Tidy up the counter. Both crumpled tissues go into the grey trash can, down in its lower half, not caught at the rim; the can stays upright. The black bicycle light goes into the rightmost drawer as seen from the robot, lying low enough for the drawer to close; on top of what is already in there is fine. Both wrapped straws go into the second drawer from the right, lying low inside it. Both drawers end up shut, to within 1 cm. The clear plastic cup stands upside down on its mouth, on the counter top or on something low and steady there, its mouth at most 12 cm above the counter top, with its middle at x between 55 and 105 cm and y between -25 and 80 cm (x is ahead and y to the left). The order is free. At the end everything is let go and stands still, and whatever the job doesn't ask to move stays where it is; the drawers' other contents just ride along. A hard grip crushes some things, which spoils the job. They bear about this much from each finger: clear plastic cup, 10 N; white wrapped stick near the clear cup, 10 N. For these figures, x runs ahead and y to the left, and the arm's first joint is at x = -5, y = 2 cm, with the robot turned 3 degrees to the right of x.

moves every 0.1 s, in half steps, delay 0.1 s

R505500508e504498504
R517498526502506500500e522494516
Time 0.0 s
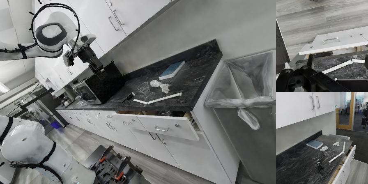C517 R443517412505600492445510583087e347437343

R538498556506514497500e544488534
R562498596510524497500e574484556
R583502636514534497500e605482583
R599514671516542498500e632488609
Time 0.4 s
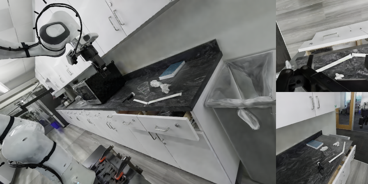C517 R448517418507600494450508586087e352436347

R613530697518548502500e651500633
R620548719519554504500e663516652
R623570732521558504500e668538663
R593556675515542504500e626536625
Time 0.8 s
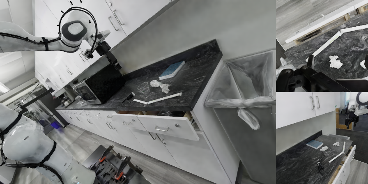C517 R462521444508600502472500596087e369436361

R587570678515542506500e620554626
R584580684519548506500e614572631
R586596702521556506500e613592639
R578618705521556506500e610610643
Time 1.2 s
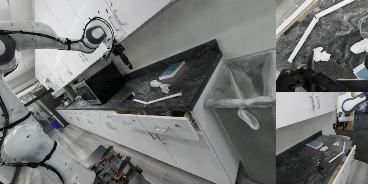C517 R473533470507599509494492599087e386443380

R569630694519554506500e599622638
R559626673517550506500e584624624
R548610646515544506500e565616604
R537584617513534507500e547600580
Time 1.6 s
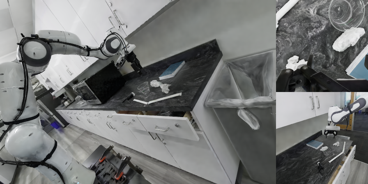C517 R480553495507599515519484597087e399457397

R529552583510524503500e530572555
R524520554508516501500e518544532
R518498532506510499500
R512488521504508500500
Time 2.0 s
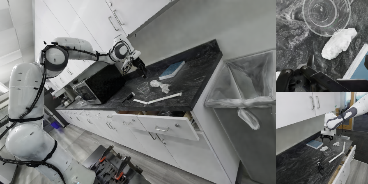C517 R483564506506598518530481594087e404467405

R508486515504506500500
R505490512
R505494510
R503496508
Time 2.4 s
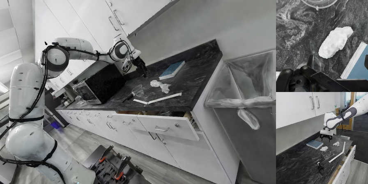C517 R484562507507598519531480593087e405468406

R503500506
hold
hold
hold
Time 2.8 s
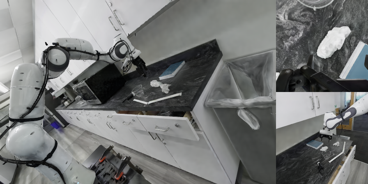C517 R484562508507598520532479592087e405468406

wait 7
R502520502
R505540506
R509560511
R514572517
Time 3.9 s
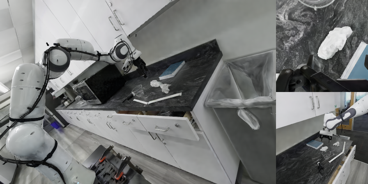C517 R484565508507598519533480592087e405470407

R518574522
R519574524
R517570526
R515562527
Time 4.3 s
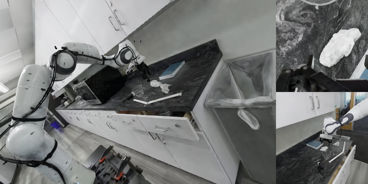C517 R485576509506598518533481592087e407475410

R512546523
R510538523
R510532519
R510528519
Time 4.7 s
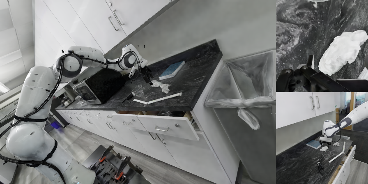C517 R486584511506598518533481592087e409481412

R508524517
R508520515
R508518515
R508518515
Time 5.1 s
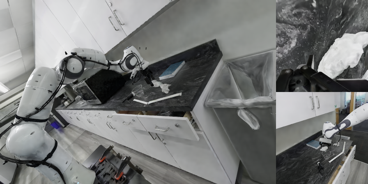C517 R486587511506598518533481593087e410484413

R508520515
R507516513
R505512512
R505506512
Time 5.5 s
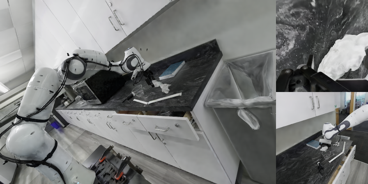C517 R487590512506598518533481593087e410486414

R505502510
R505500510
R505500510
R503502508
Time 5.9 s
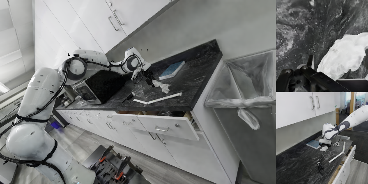C517 R487590513507598518533480592087e411486414

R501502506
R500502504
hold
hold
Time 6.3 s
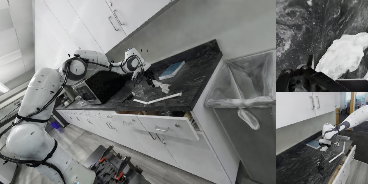C517 R487590513507598519533479592087e411487414

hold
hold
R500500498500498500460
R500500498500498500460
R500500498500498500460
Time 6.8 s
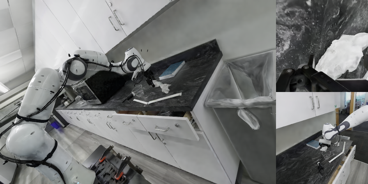C517 R487590514507598520533479592080e411487414

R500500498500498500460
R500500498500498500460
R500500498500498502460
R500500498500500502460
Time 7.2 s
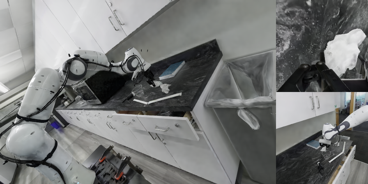C517 R487590514507598520532479592052e411487414

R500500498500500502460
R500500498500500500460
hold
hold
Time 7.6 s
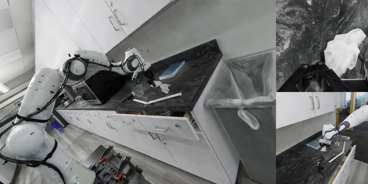C517 R488590514507598520532479592052e411486414

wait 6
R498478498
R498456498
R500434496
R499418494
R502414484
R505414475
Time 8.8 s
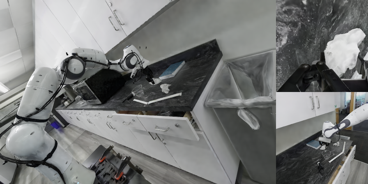C517 R489583515508597522532477592052e410484413

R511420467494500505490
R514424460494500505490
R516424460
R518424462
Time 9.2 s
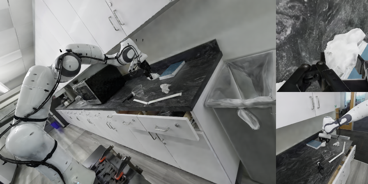C517 R491572512508597521532477592052e410479410

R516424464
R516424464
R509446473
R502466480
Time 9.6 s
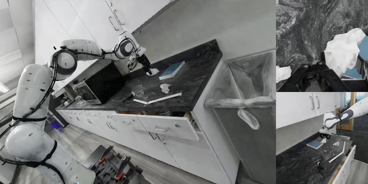C517 R494562508508597521532478592051e410475408

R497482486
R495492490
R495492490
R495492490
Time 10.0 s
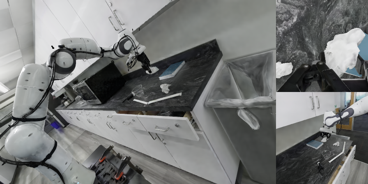C517 R495560507507598521532478592051e410474407

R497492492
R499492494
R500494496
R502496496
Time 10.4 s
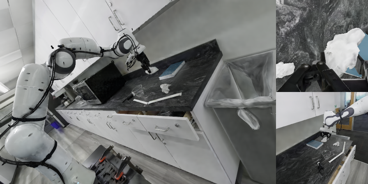C517 R494559507506598520532479592051e410474407

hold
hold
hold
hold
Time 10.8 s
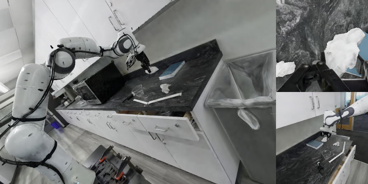C517 R494559506506598520532480592051e410474406

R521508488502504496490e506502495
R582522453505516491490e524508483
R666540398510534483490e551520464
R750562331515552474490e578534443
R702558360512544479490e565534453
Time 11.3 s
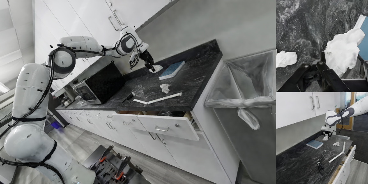C517 R507560498512597521539476589051e413474403

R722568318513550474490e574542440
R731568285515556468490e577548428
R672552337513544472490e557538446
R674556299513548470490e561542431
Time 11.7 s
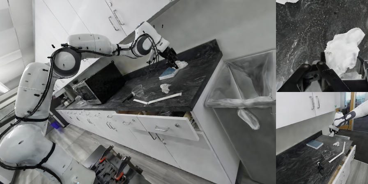C517 R543569466529593522556465575051e424479393

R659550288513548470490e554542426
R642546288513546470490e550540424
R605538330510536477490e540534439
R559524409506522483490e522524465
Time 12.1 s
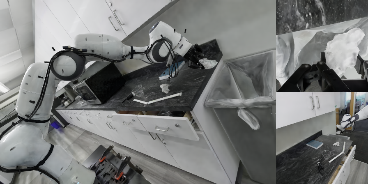C517 R567576431545587518566453559050e432484383

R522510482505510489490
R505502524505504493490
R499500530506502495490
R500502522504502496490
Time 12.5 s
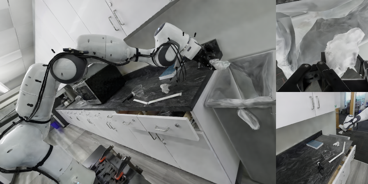C517 R572578422549585516568450554050e435486378

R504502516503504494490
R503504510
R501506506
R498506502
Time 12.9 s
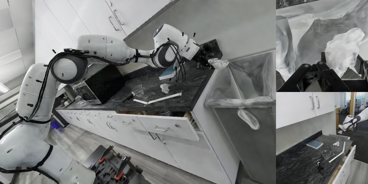C517 R572577424552584517567448553050e435487379

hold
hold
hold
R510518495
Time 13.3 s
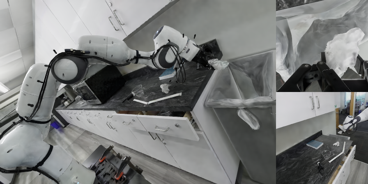C517 R572578424552584517567447552050e435487379

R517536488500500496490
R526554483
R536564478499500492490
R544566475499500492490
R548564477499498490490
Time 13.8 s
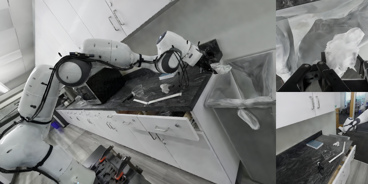C517 R573586423553583517567447551050e436492379

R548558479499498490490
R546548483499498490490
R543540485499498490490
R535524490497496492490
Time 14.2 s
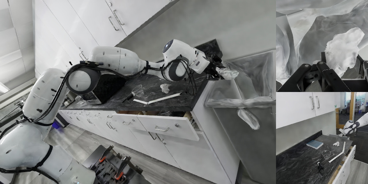C517 R576595420556581517566445550050e439501378

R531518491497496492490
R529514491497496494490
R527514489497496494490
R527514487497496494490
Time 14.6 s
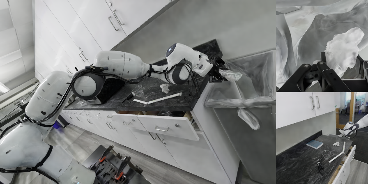C517 R579598419557580517565443550050e440506378

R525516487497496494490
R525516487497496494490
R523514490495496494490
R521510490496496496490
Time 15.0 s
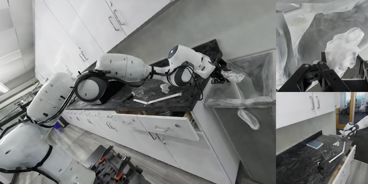C517 R580601418558580517565442550050e441510378

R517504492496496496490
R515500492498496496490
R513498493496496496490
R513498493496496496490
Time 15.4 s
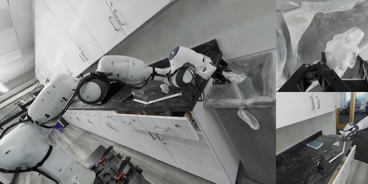C517 R581602418559579517564442550049e441512378

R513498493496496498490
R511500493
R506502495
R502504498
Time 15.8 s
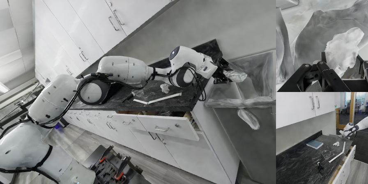C517 R582601418560578516563442551049e441513377

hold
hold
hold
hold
